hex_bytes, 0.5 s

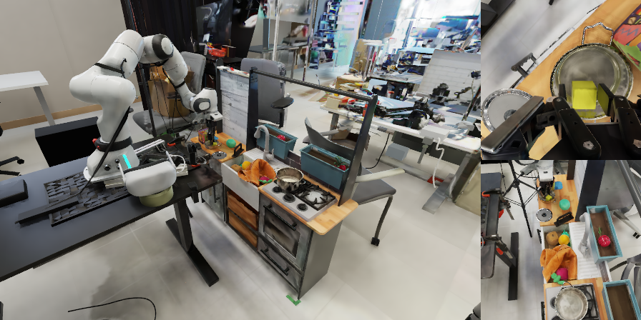R -189 734 1442, -2 100 -3, 7 3 100, 43. Camera 890, 0 52 85, 100 0 0

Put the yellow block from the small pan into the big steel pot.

8057FB85B7FE7F77F9828
